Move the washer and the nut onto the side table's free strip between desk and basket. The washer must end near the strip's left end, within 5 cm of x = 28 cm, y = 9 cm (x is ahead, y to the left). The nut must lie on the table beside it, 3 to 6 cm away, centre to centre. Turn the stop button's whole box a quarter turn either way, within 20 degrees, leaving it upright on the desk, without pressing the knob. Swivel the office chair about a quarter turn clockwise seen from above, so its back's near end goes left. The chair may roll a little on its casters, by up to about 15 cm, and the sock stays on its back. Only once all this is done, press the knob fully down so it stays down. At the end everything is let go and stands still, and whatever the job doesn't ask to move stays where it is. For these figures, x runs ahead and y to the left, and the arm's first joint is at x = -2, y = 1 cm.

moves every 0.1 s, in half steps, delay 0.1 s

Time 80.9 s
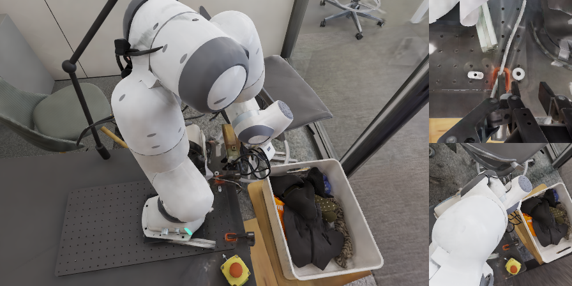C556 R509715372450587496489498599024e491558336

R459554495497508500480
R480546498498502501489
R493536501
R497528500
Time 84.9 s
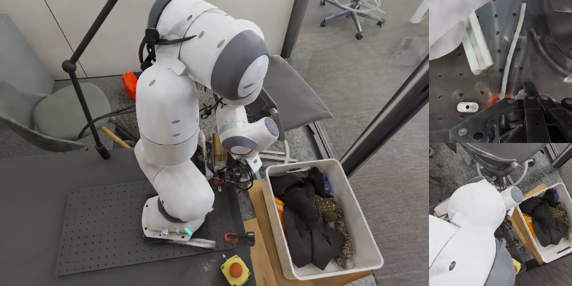C556 R501726371449586500496497600000e499561344

R481514484
R480514483
R479514484
R479514484
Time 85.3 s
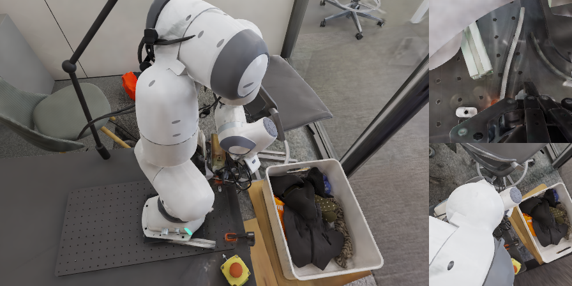C556 R499726371449586501496497600000e498561344

R477514482
R479514481
R479514481
R479514481495498497500
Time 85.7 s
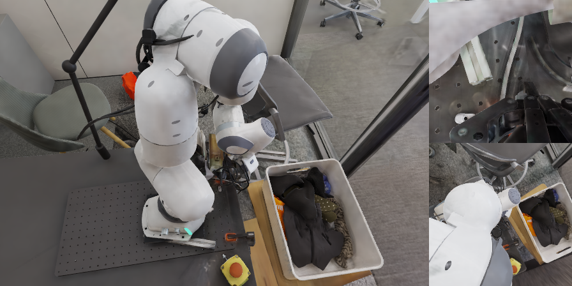C556 R498726371449586501496497600000e498561344

R479514481495498497500
R477514482495498497500
R477514482496498495500
R480514483496498495500
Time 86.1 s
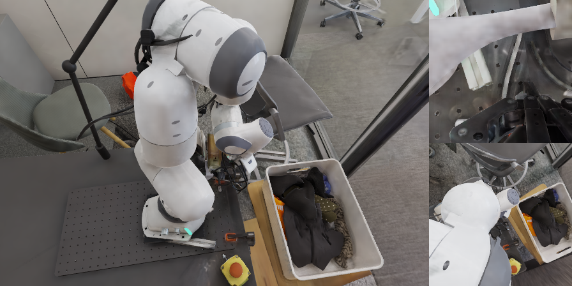C556 R496726371448586501496497600000e497561344

R485514482496498495500
R487514482495498497500
R489514481495498497500
R490514482
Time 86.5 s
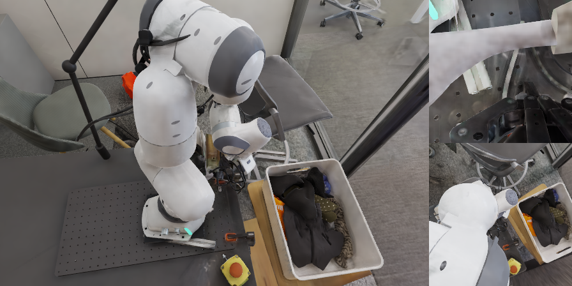C556 R495726371449586501496497600000e496561344

R490514482
R490514482
R490514482
R495490491
R502466499
R500470500497498497500
R500480500
R499496496497500497527
R495510491496500498527
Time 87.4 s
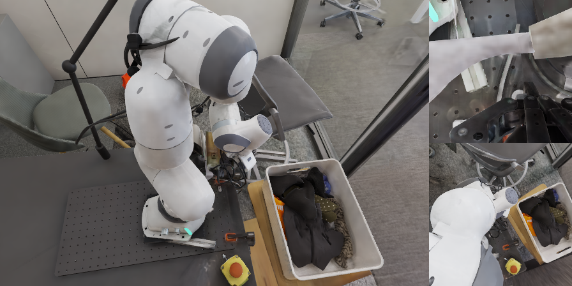C556 R496723373449586501495496600001e493559342

R495512491496500498525
R496512493496500498516
R498512494496500498507
R498512494
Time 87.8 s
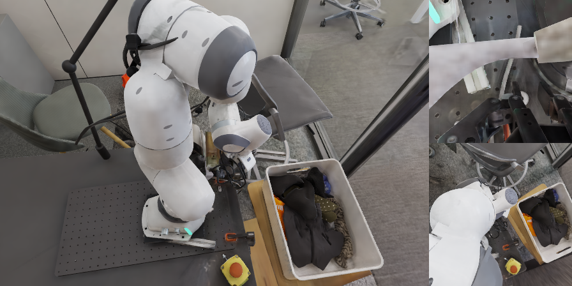C556 R495723372449586501495496600027e493559342

R499512496
R500510494
R500510494
R502508496
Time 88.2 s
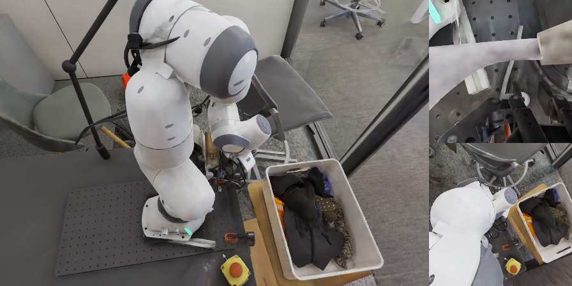C556 R495724372449586500494497600027e493560342

R502504499
hold
hold
hold
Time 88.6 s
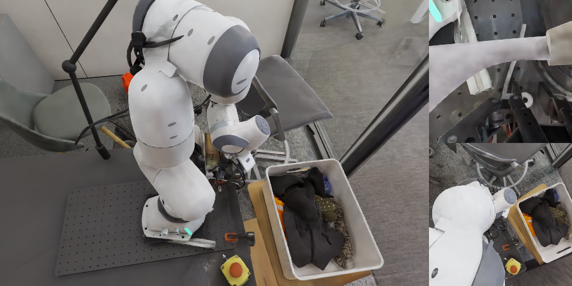C556 R495725371450587499495498600027e494560343

hold
R504500502
R506502500
R508504501
R508506501
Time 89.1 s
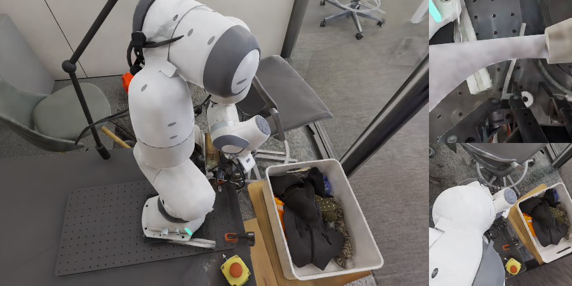C556 R495725371450587499495498600027e494560343

R506508500
R504508502
R504508502
R503508503
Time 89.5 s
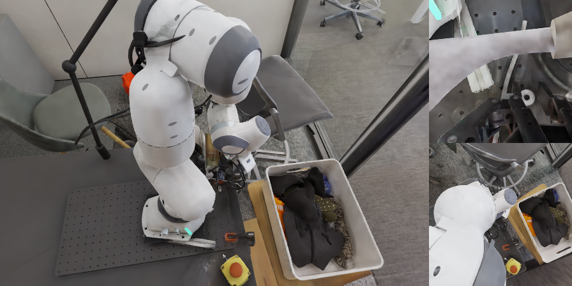C556 R496726371451587499496498600027e495560344

R504506505
R504506505
R504506505
R503506503
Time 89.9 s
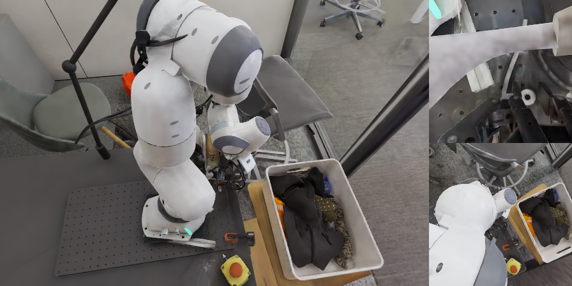C556 R496726371451587499496499600027e496560344

R503504503
R501502502
hold
hold
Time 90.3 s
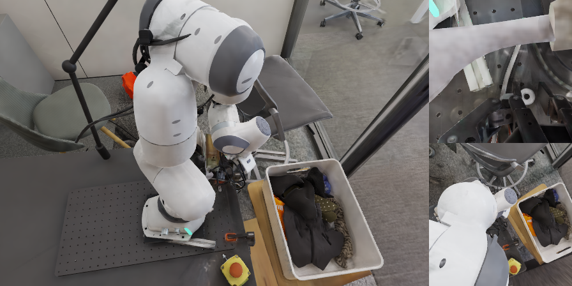C556 R496727371450587499496499600027e496561345

R501500502
hold
R501502502
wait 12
R501500502
hold
R503500500
R503498500501500502474
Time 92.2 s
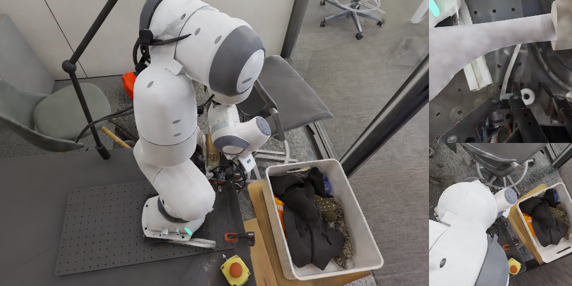C556 R496727371450587499495499600027e496561345

R503500500501500502474
R501500502501500502475
R500500500501500502482
R501500502501500502482
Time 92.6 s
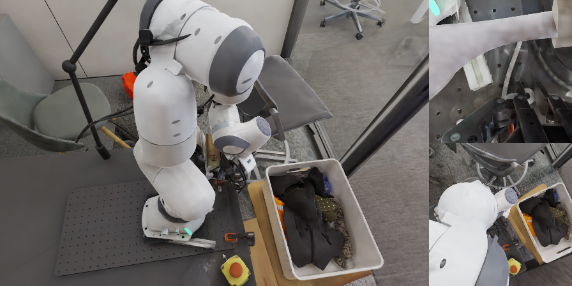C556 R496727371450587499495498600018e496561344

R501500502501500502482
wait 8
R501482502
R501462502
R513434502
R523408499
R553408476499500496490
R576420454498498491490
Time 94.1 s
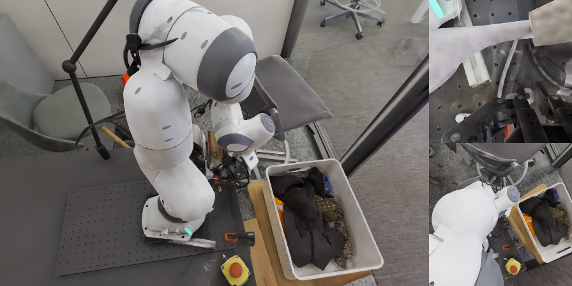C556 R498721372449586500494496600018e492559340

R596442424495496488490
R604462407494496487490
R608478401493494485490
R609488400493494485490
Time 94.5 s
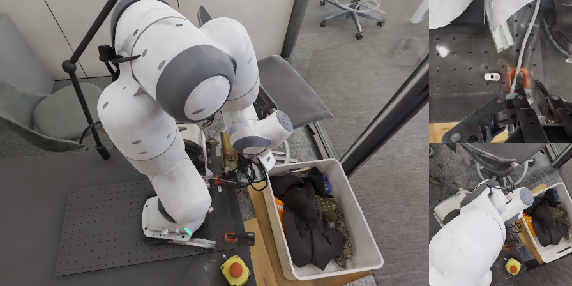C556 R513714363455589499492497600018e486557330

R601518418495492478490
R596548434498492470490
R578582455500492463490
R559608471501492460490
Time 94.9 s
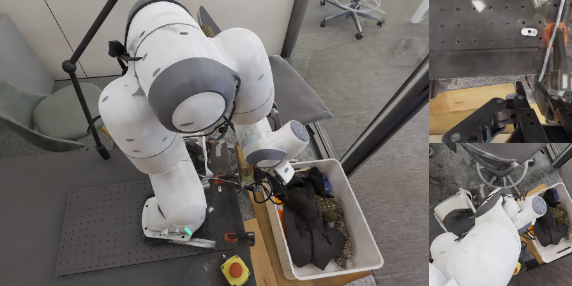C556 R530716352467595499490498599018e490557329

R538614483499494459490
R527612495501494457490
R518604509502494459490
R512596521503496461490
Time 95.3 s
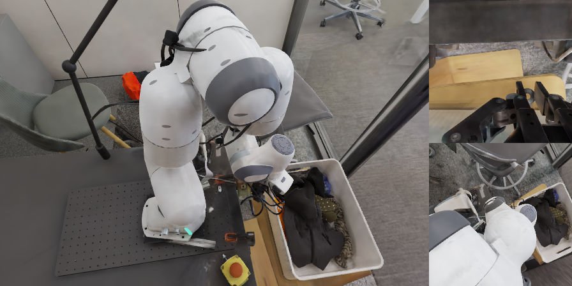C556 R538730349488599499489499599018e506562335

R506586529502498472490
R503578534501502483490
R501564533502502493490
R506550532
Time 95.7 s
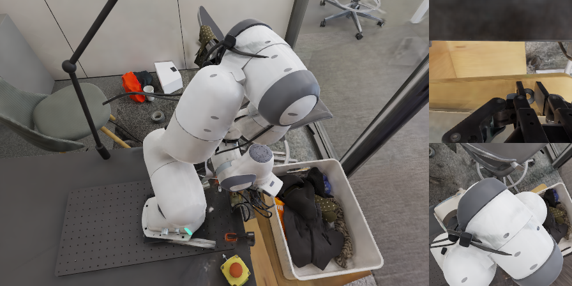C556 R540743351505600500485501599018e526577346

R505530525
R504514520
R500502518
R499496517
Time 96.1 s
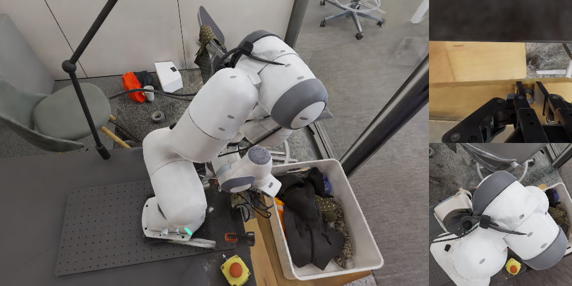C556 R541748352506600500485501599018e532583350

R499496517
R496496517
R497496515
R496496511
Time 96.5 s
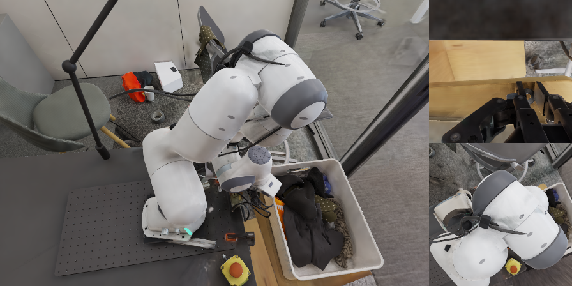C556 R542748353506600500486501599018e532583350

R498498507
hold
hold
hold
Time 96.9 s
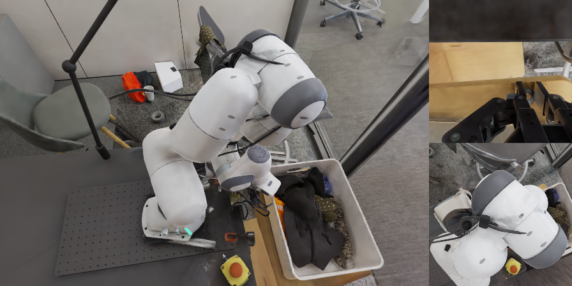C556 R541748354506600501487500599018e532583350

hold
hold
R499498498500500500514
R499498498500500500512
R499498498500500500512
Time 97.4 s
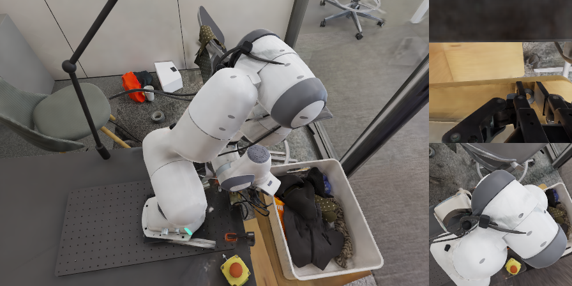C556 R541748354506600501487500599021e532583350

R499498498500500500506
hold
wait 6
R494480490498500504500
R487462482496500508500
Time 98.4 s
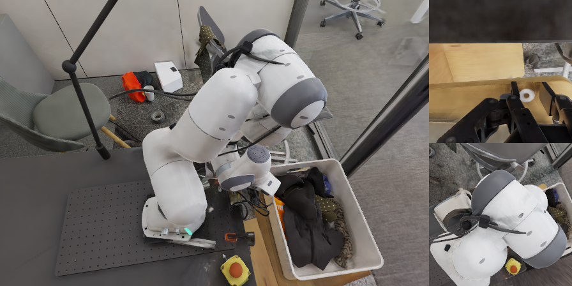C556 R541748354506600501487500599030e531582350

R479434476494500521500
R475408474493500532500
R472382476491492539500
R470364480492484543500
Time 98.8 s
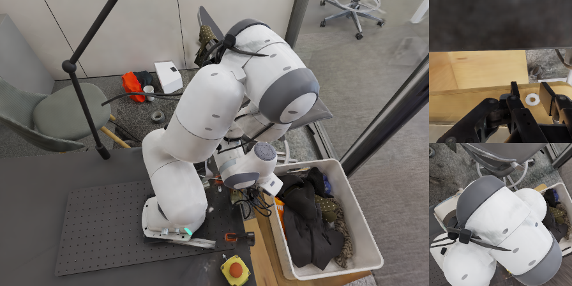C556 R538744351498600498489502599030e526576347

R461360491492470543500
R454366502494462542500
R456382503491456539500
R462394501490454537500
